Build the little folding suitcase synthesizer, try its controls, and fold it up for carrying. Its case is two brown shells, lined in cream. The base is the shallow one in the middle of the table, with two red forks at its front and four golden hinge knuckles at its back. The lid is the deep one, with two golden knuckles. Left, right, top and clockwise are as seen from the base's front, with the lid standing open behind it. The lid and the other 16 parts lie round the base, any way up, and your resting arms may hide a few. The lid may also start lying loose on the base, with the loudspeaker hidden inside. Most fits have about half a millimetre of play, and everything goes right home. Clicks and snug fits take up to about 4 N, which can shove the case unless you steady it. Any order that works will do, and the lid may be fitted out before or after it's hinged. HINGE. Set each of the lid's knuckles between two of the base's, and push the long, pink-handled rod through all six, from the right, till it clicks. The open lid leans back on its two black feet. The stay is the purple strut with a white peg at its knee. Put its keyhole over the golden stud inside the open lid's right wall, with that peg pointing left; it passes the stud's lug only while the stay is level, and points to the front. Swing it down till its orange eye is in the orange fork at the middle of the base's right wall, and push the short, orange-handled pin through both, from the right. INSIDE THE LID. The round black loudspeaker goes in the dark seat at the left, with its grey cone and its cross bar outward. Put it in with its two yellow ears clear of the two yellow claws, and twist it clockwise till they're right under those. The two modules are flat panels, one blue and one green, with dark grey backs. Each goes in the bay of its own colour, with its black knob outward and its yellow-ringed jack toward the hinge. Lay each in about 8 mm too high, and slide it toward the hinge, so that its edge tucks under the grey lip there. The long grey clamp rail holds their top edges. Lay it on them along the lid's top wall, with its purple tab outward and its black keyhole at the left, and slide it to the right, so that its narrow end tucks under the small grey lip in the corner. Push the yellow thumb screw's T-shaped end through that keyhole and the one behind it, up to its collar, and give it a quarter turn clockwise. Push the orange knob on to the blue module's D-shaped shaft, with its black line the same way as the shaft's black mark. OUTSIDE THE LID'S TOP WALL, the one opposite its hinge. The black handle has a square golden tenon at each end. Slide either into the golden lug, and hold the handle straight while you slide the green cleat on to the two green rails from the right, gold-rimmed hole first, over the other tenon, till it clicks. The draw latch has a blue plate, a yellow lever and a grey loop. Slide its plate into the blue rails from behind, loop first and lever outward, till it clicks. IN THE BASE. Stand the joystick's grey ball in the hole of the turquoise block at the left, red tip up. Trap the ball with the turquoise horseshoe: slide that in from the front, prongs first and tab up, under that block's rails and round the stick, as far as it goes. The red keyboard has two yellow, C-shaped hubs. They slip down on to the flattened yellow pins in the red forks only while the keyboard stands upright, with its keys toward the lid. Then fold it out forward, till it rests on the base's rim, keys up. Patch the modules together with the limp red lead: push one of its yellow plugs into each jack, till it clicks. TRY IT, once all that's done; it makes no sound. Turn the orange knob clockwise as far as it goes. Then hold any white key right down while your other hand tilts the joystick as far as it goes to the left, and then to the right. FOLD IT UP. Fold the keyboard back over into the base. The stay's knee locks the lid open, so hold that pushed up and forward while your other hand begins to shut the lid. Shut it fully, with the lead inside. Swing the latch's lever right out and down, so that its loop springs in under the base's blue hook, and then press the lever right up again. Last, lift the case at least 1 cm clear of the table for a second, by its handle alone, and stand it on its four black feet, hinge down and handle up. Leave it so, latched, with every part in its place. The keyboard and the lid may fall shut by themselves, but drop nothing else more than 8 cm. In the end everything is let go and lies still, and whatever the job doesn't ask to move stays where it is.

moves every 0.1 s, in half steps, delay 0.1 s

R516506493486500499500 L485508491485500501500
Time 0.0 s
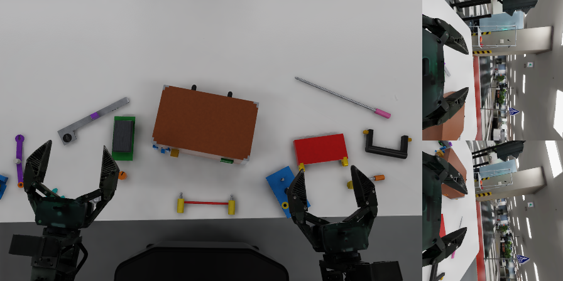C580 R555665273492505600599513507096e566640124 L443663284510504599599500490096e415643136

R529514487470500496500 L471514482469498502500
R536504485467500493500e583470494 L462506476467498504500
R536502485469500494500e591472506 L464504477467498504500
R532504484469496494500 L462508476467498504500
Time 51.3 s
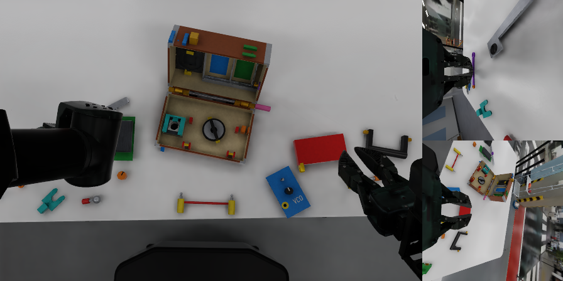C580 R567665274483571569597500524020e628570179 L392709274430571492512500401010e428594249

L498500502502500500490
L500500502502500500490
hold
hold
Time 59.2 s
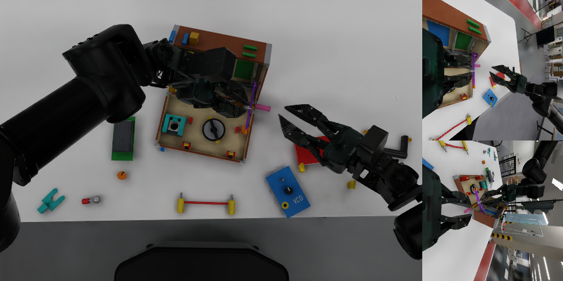C580 R542691300429534562566500575020e613628187 L522693302571569485480500402011e434610246

L504500499
L504500499
L504498499
L504498499
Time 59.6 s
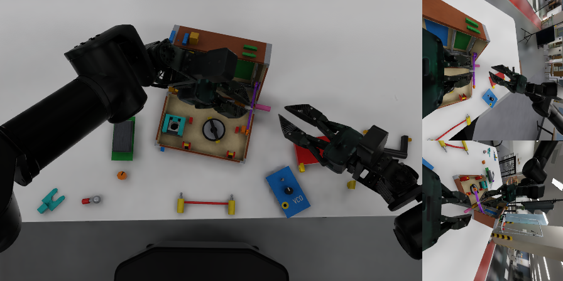C580 R542691300429534562566500575020e613628187 L523693302571569485480500402011e435610246

L504500499
L504500501
hold
L502500498
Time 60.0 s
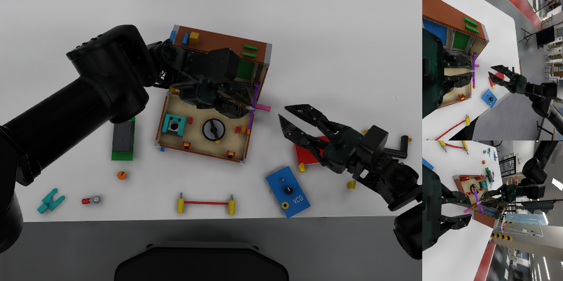C580 R542691300429534562566500575020e613628187 L524693302571569485480500402010e435610246

L502500498
hold
hold
L502500498
hold
hold
L500500500
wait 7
L500504500508500500490
L500508502518500500490
L498510498521500498490
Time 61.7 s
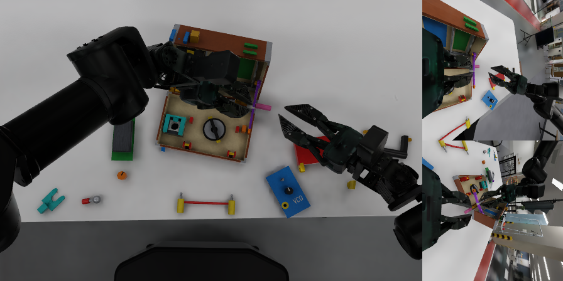C580 R542691300429534562566500575020e613628187 L524694303571570490480506402010e433609246

L498510498521500498490
L498510498521500498490
L498510498521500498490
L498510498519502496490
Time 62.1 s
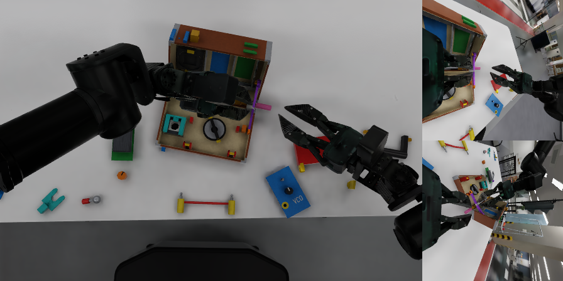C580 R542691300429534562566500575020e613628187 L524696303572569502481523404010e427609245

L498510498519502496490
L498510500519500496490
L498510498519500496490e476516487
L498510500521500496490e478518488
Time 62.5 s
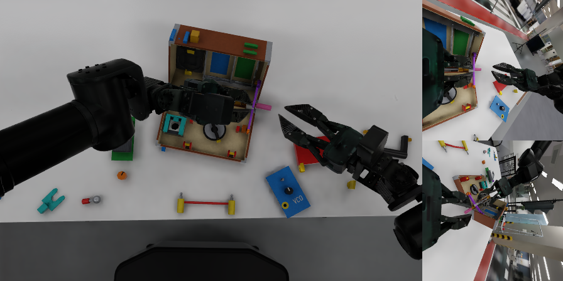C580 R542691300429534562566500575020e613628187 L524698304574566512481538409010e423611244

L500510500520498494490
L500510502519500496490
L498510502519500496490
L498506500511500498490
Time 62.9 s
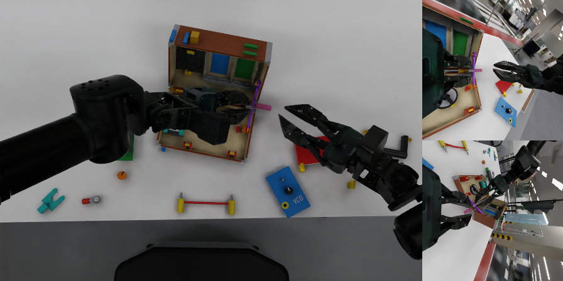C580 R542691300429534562566500575020e613628187 L525700305576561522483552416010e421613242

L498502498
hold
hold
R527504487498490489500
R552508472494480480500
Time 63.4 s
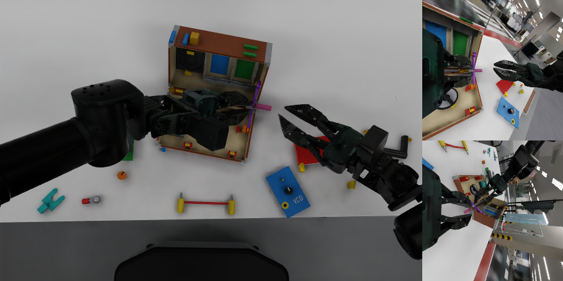C580 R542691299429535561565500576020e613628187 L525700304577560523483553417010e421614242

R550504483497488483500
R548504483497488483500
R555510470494480480500
R548502485497486485500
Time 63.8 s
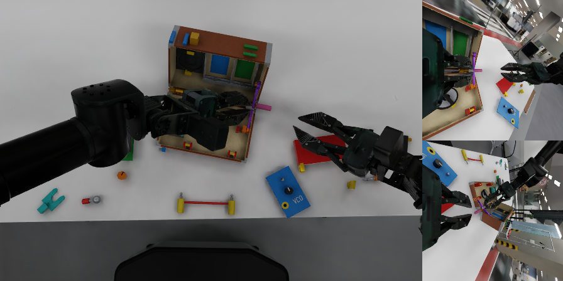C580 R551693293427546550554495584020e618621187 L525700304576560523483553417010e420614242

R548504483497488483500
R555510468494480478500
R546504483495486485500
R548504485497488485505
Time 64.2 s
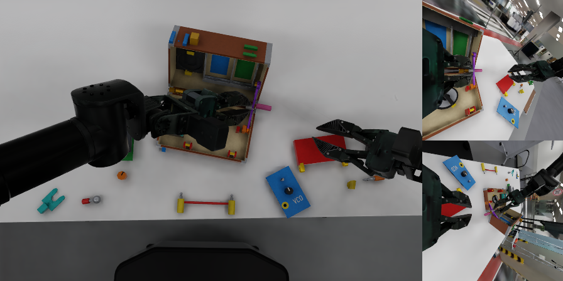C580 R561694288428557540543492590020e620616187 L525700304576560523483553417010e420614242

R557508470494480478505
R549504481495488483500
R548502485497488485500
R557510470494480480500
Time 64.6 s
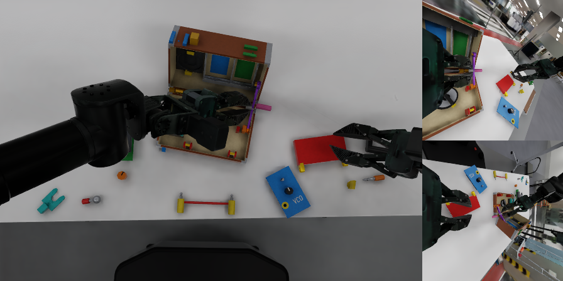C580 R571696283431567528530491595025e622612188 L525700304576560522483553417010e420614242

R548504485497488485500
R546500485497488485500
R557508468494480478500
R548502483497488485500
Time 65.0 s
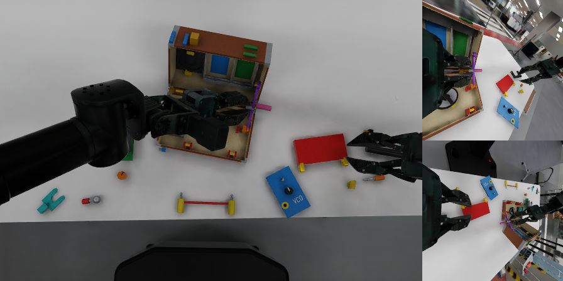C580 R580697278437575518518492598025e623610189 L525700304576560522483553417010e420614242

R546502485497488485500
R559508471494480478500
R546502483497486485500
R542502486496488487500
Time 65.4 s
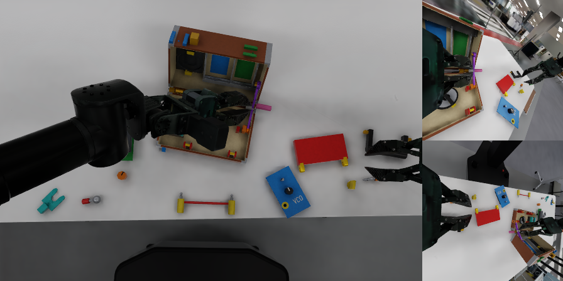C580 R591698273446584508505493600025e623608190 L525700304576560523483553417010e420614242

R547506479495486485500
R544504482497488485500
R525502489498492491500
R522500490499494494500
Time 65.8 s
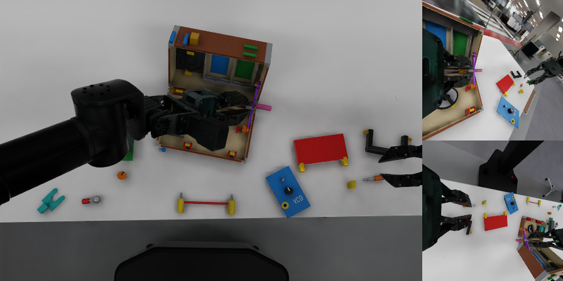C580 R598700269453588501496496600025e623607190 L525700304576560523483553417011e420614242

R524502491498492491500
R525502489498494491500e498506498
R517500495499496494500
R514500493499496496500
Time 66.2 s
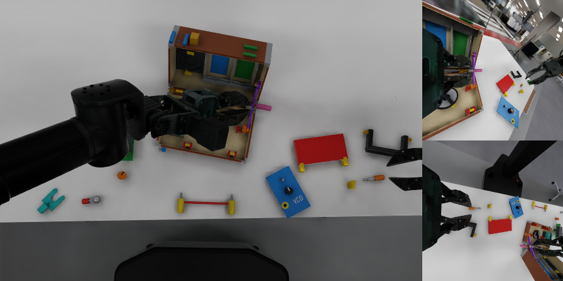C580 R602700267458591498491498600025e623607190 L525700304576560523483553417011e420614242

R511500494499494496500
R515500495499494496500
R513500494499496496500
R511502496
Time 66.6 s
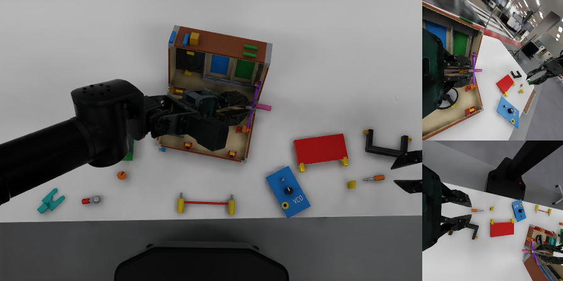C580 R605700266461592496487499599025e623607190 L525700304576560523483553417011e420614242

R505500497
hold
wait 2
R496514499
R490528498
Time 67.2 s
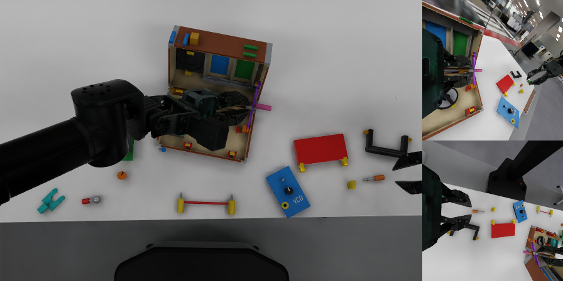C580 R605701266462592496487499599025e623608191 L525700304576560523483553417011e420614242

R486534497
R491528496
R492520498
R494516499
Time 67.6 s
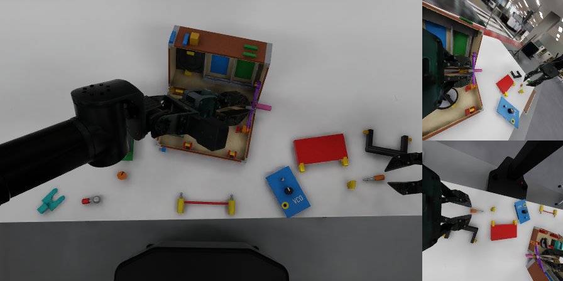C580 R603706265462592496487499599025e622610191 L525700304576560523483553417011e420614242

R494516499
R494516499
R492516498
R493516496
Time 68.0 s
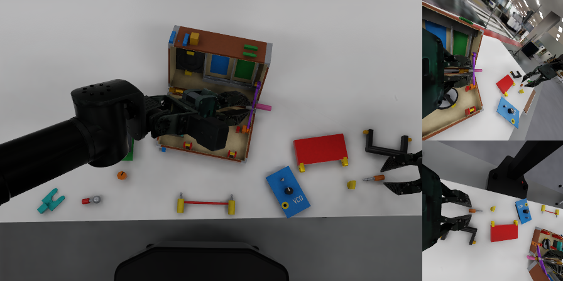C580 R602709265462592496487499599025e621612192 L525700304576560523483553417011e420614242

R496510497500500500476
R498504498500500500476
R500502500500500500484
R500502500500500500491
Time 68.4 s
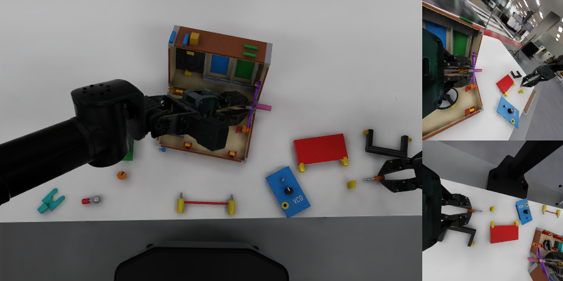C580 R602710265462592496487499599011e621612192 L525700304576560523483553417011e420614242

R500502500500500500491
R500502500500500500491
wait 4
R500470500
R500438500
R475428513502504498491
R448438524502508498491
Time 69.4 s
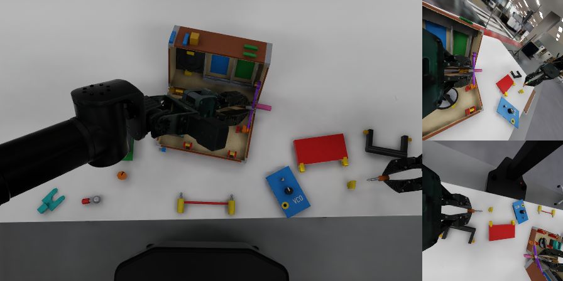C580 R601702266463593496489500599011e623608190 L525700304576560523483553417011e420614242

R426466526502506502491
R429488529502508502491
R425500530500508502491
R449498519
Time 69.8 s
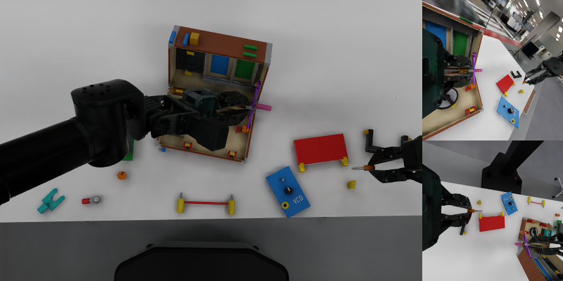C580 R589698270462592499496500600011e623607191 L525700304576560523483553417011e420614242

R449498519502504500491
R444502526500510498491
R421502527500508502491
R449498519
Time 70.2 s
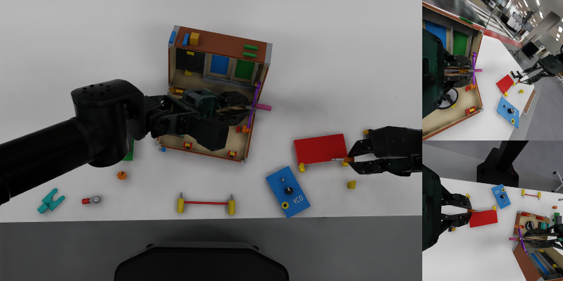C580 R576699276462593501502500600011e620612195 L525700304576560523483553417011e420614242

R453498519502504500491
R444502526502510500491
R421502527502508502491
R450500517
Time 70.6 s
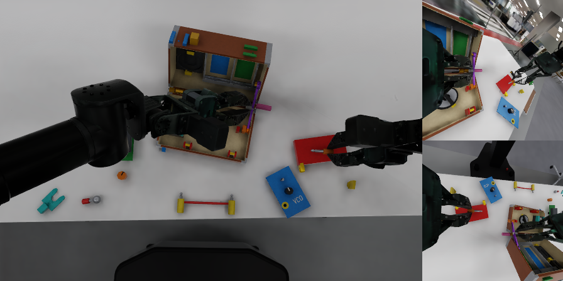C580 R568700279463593503507499600011e617617198 L525700304576560523483553417011e420614242

R449498519500504502491e474528517
R444500526500510500491e466536526
R423500528502510502490
R452498517
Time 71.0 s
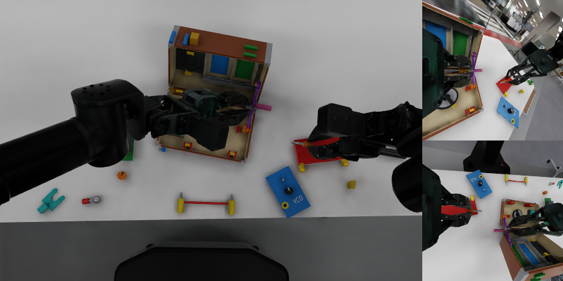C580 R557701284463593505513500599011e611623203 L525700304576560523483553417011e420614242

R456502516500504502490
R457506520500508500490
R449506519
R462506515500504500490
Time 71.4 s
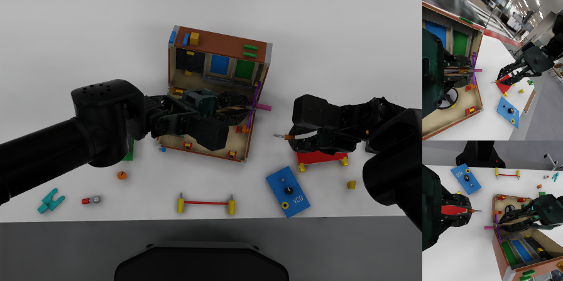C580 R546702288463593507517499598011e605627208 L525700304576560523483553417011e420614242

R475504511
R483508505
R489512504
R491514502
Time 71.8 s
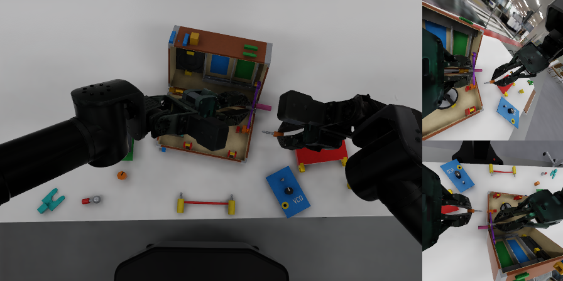C580 R542704289463593508519499598011e601629210 L525700304576560523483553417011e420614242

R491512502
R491512502
R491512502
R491512502
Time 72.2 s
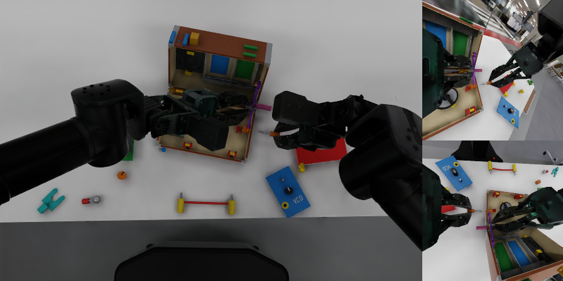C580 R541706290463593508519499598011e600630211 L525700304576560523483553417011e420614242

R494508501
R496504499
hold
hold
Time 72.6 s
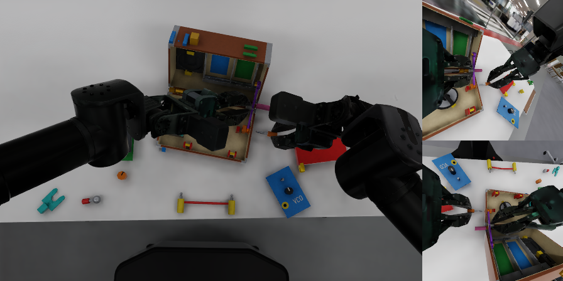C580 R540707290463593508519499598011e599631211 L525700304576560523483553417011e420614242

hold
hold
L500502500502500498490
L500502502507500497490
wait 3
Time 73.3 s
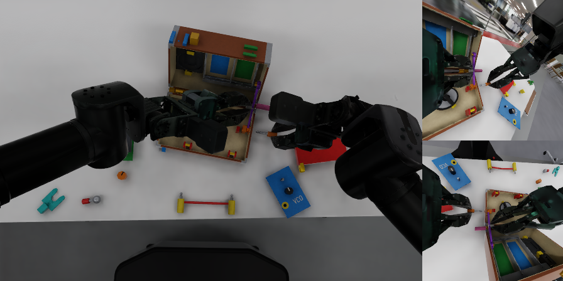C580 R540707290463593508519499598011e599631211 L525700304577559524483555418010e420614242

hold
R496500501
R489500502
R489498502
R495496503
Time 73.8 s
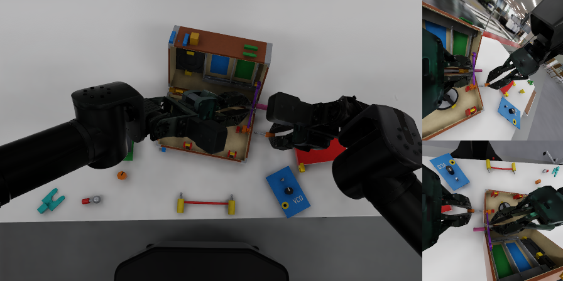C580 R538708290463593507519500598011e598631211 L525700304577559524484555418010e420614242

R499498504
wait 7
R502498502
R502496502
R495498503
R489498504
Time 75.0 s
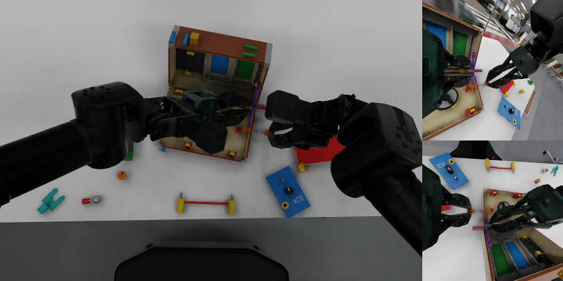C580 R538707291463593508519499598011e597631212 L525700304577559524484555418010e420614242

R490500500
R490500500
R487500502
R489500502
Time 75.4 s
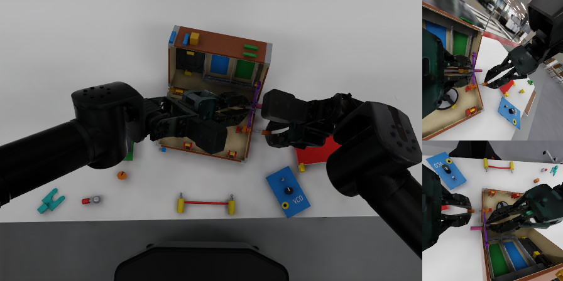C580 R536707291463593508519499598011e596631213 L525700304577559524484555418010e420614242

R491500502
R489500504
R491498502
R491498502
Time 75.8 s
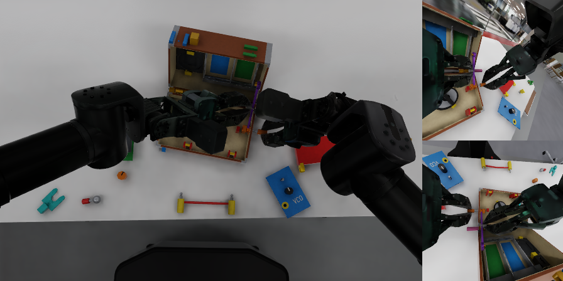C580 R534707291463593508519500598011e595632214 L525700304577559524484555418010e420614242

R489500504
R489498504
hold
hold
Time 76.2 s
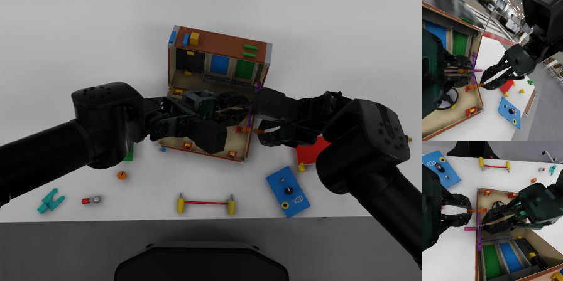C580 R532707292463593507519500598011e594632215 L525700304577559524484555418010e420614242

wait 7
R493500503
R493500503
R496500501
R498500500
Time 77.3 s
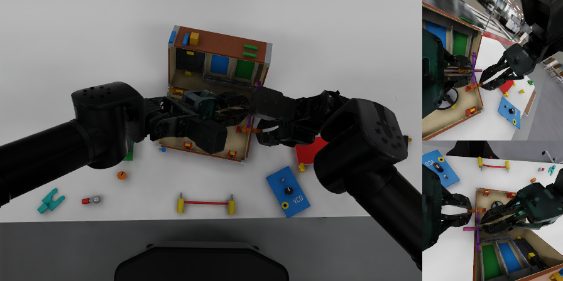C580 R531707292463593507519500598011e593632215 L525700304577559524484555418010e420614242

R498500502
R496500501
hold
R496500501
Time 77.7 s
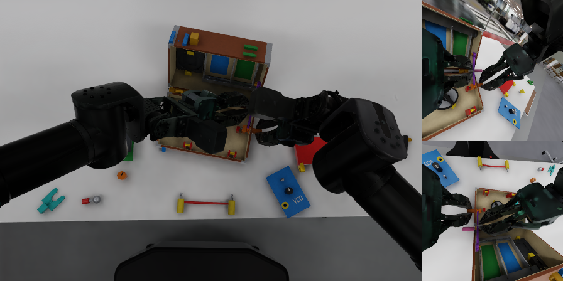C580 R531707292463593507519500598011e593632215 L525700304577559524484555418010e420614242

R496500501
R496500501
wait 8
R500500500
hold
hold
hold
hold
hold
hold
hold
R500500500500500500514 L500500498500500500514
R500500500500500500508 L500500498500500500509
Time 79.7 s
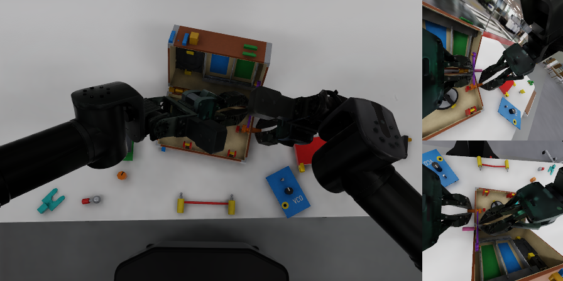C580 R531707292463593508519499598012e593632216 L525700305577559524484555418011e420614242

R500500500500500500506 L500500498500500500506
hold
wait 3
R513472494 L473482493
R524442492 L448462486
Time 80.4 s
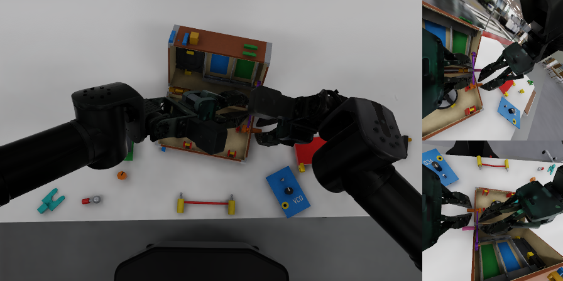C580 R531706291463593507519500598018e594632215 L524699303578559524483555418018e417613241

R533428496504510503500 L435462489498490491500
R536432491507520505500 L442472486493482482500
R526458491505516505500 L460490484493488486500
R523470486507520505500 L472500486491486484509
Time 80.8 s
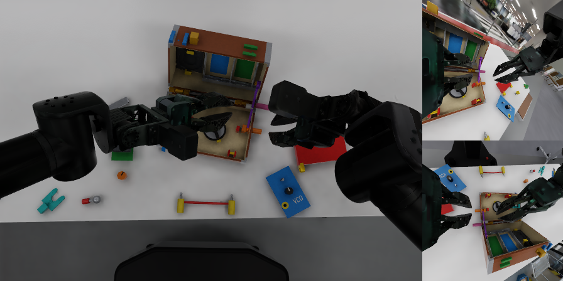C580 R537694290462592513527498596018e600629211 L513693301579554528494554416018e406611237

R528470483509530508500 L474500489491478476509
R535466478508534510500 L460510484487472475507
R535464478508534510500 L461512482486472477500
R535464478510534510500 L464508485486472479509
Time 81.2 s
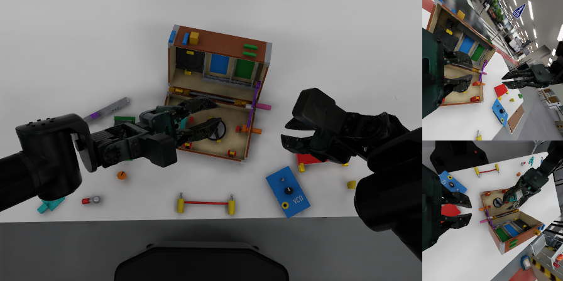C580 R543687287461588526547495588018e603632202 L506693299582543538516547413026e399615231

R533466480510534512500 L464508485486472479509
R531466478508534512500 L463508482485472481507e470526455
R533466478508536512500 L461510482485470481500e472524456
R533464480510536510500 L460508484483468482510
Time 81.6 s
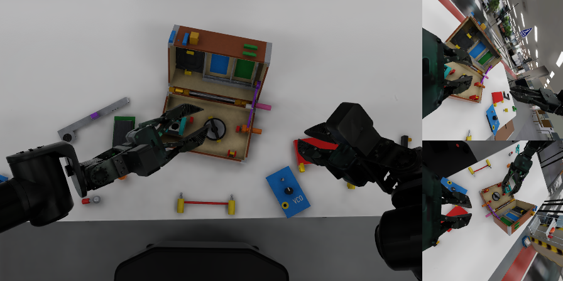C580 R551680283464584541568494573018e602639190 L499694297578535552541535415034e394619223

R533466480510534510500 L463510482483470484509
R534466480516530513500 L462508484484470487507
R521480486505522507500 L478506488489482492500
R522480484501524504500e387560492 L478506486489484492500
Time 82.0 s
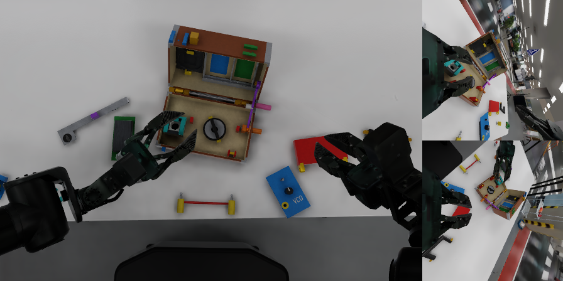C580 R558674280468577556583494556018e594647179 L491695294569533564561520423043e389621217

R526472483503532507500e360566497 L463506489486472489509
R524466470504542511500e345564492 L456510483484468491509
R528456461507550514500e340558487 L461508480481468492511
R531452455509554516500e338546486 L459508482481468492507
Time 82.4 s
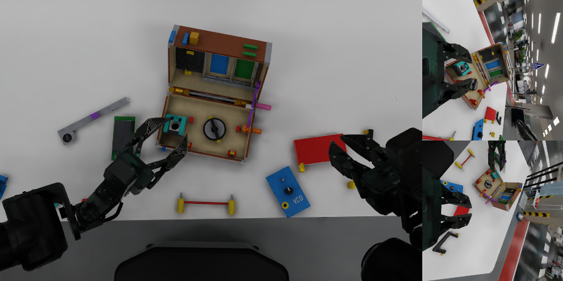C580 R564669279476573563591495541018e579654177 L483696292556537575578507438052e386621212

R520466461506542513500e370532489 L457506479481470494509e481502470
R508484471502526511500e410518490 L455508479480470496506e483500470
R498500487499508506500e456506493 L455506481480468498507
R503504496 L455508481480468500500
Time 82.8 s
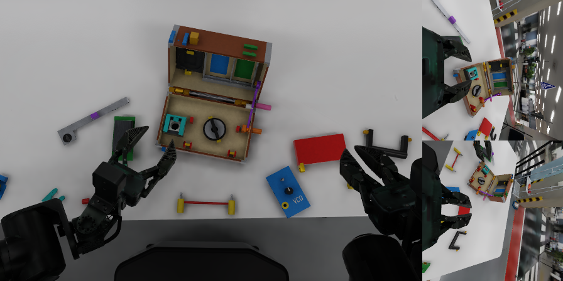C580 R567664274483570569597500525018e563659176 L474698289541545579589498455060e383621207

R502502500 L453506481481470502500
L451506480481470504500
L453506481480472506500
L462504484483478505500
